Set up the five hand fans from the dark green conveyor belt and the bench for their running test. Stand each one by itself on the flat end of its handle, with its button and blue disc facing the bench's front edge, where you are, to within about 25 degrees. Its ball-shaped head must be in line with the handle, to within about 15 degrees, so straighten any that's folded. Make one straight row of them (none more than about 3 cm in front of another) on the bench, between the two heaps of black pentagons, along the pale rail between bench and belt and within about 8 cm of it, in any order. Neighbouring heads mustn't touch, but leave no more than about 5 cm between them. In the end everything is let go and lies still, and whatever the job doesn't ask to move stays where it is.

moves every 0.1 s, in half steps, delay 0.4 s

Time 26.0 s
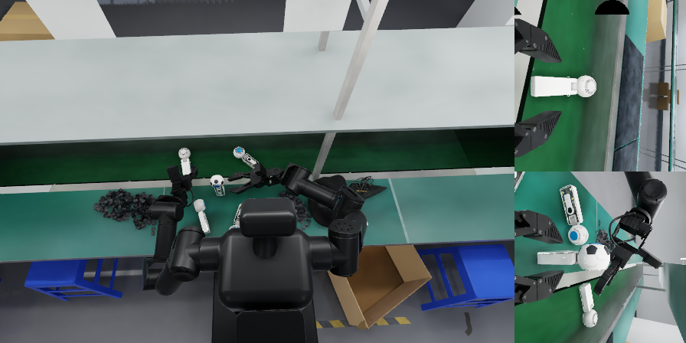C564 R463801382407537493492500600048e591756333 L404807410481556580597500523082e411773273

L492560536
L494544525500500500460
L497528517500500500460
L500512510500500498460
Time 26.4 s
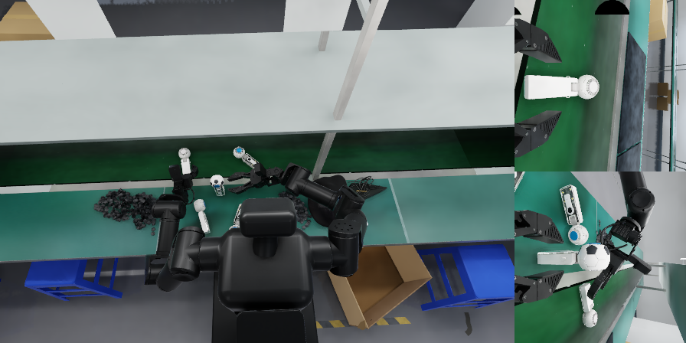C564 R463801382407537493492500600048e591756333 L402817417481556580597500523082e412774278

L501504504500500498460
L500500502500500500460
L500500500500500500460
R502484500498504502500 L500484500500500500460
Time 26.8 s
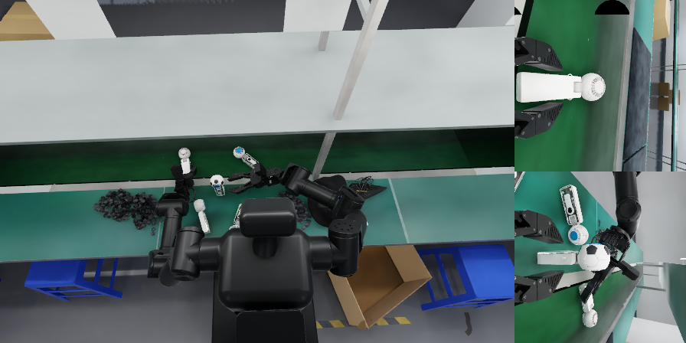C564 R463801382407537493492500600048e591756333 L401822420481556580597500523048e413775281

R504468499497506505500 L500468502
R512434488490510512500 L506428497504502497490
R519408479483514517500 L510396490507502493490
R529396457475514520500 L521374480522504472490
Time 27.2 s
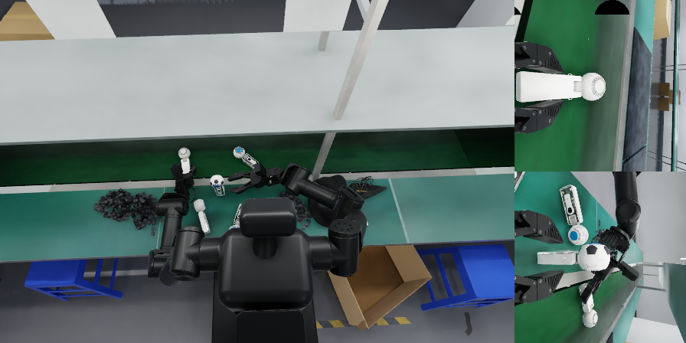C564 R463799382407536494494500600048e593756332 L402822419481557580597500523048e413775281

R536396439471512523500 L530370473533506454490
R544408426462508525500 L534382460531504446490
R547418419449506525500e561496431 L541386455529506444490
R542444436443502522506e543500442 L548392449527508443490
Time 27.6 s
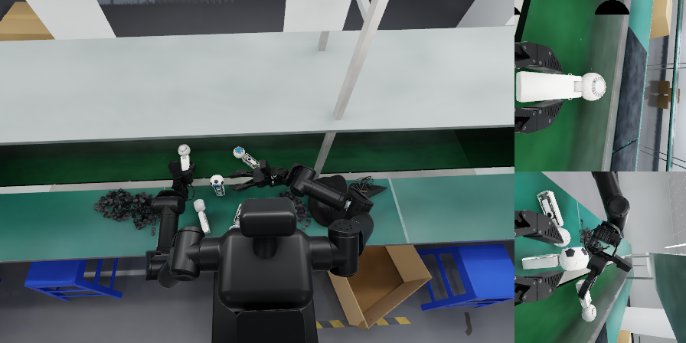C564 R467782378403525499503513599048e601754327 L406804418490553584597487520048e413775277

R535460454441498522506 L550402447523510441490
R523480480438496519515 L557414442518512438490
R513492492436496515512 L561420439514512439490
R504500511435496513518 L564430436510512438490e521486442
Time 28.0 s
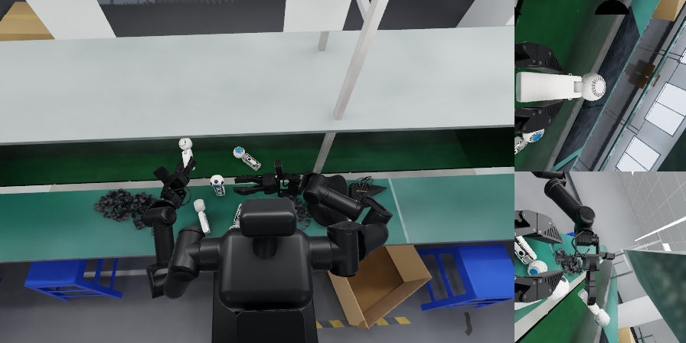C564 R475764364400507498501546589049e612752318 L417781409514534593583445508048e420776266

R495504521435494513512 L567436438508514438490e509478434
R492504534435494513514 L570456435502516439490
R488504539435492513510e453526522 L570456435501516437490
R489504540437492513509e449526525 L564466436497516436490e509468436
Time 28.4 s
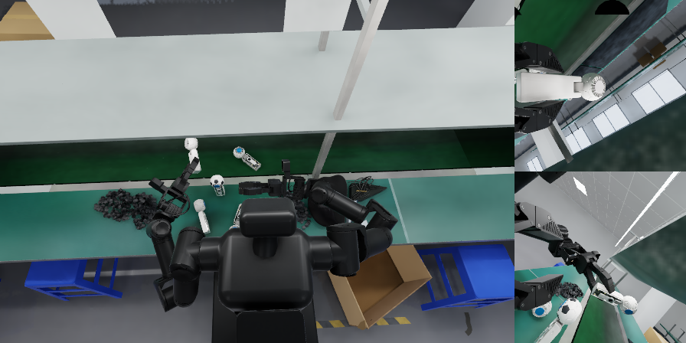C564 R479760361400492495491582557065e613753315 L431763396534511594548412493048e429777257

R489500542437494513505 L562472437495518436490e495458432
R490504536447494509500 L559492439491518437490
R489508528455492508500 L551496443489516435490
R490506526472496505500 L538500449487514435490e485456450
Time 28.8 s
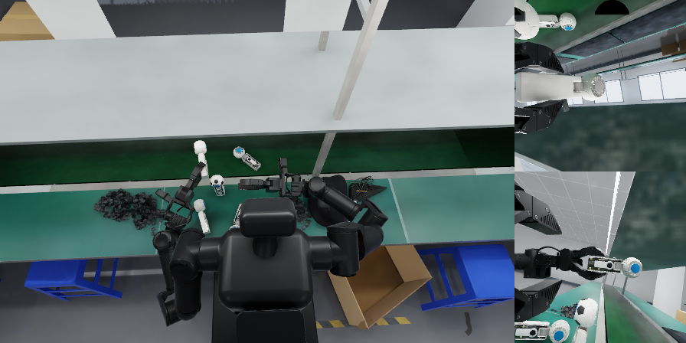C564 R477760368402478496478597506080e605757320 L446752382545488588495401489048e434771244

R490506524488500502500 L530502452485512436490e466450453
R494504513 L527508455481512438490
R497504505 L519502458483510436490
R498504500 L514500461485508436490e471458470
